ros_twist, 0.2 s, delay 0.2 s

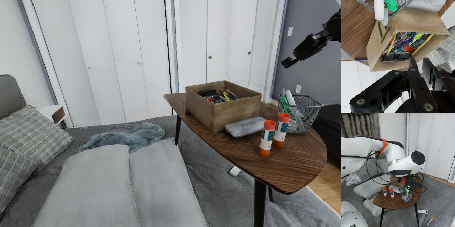R 460 -43 222, 52 50 -70, -45 85 28, 16. Camera 34 463 335, 87 -25 -42, -31 -95 -6

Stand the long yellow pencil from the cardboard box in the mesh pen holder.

twist: {linear: {x: 0.100, y: 0.105, z: 0.000}, angular: {x: -0.12, y: 0.47, z: -0.14}}
gripper: {position: 0.017}
